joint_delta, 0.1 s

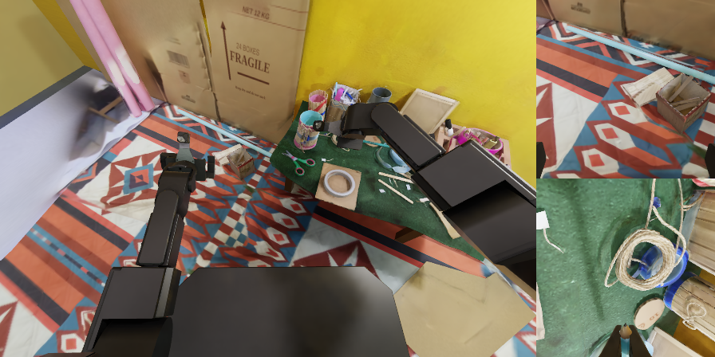R joints -39 22 40 -69 3 44 65, 662 -218 112, 46 -21 -86, 85 -20 49, 4. L joints 5 -8 -1 86 -1 1 -33, 605 266 95, 84 9 -53, 1 -99 -16, 99. Torso joints 260. Base. Camera 220 25 615, 51 1 -86, 0 -100 -2

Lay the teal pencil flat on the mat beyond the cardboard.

R488479528554522510472496 B500500500
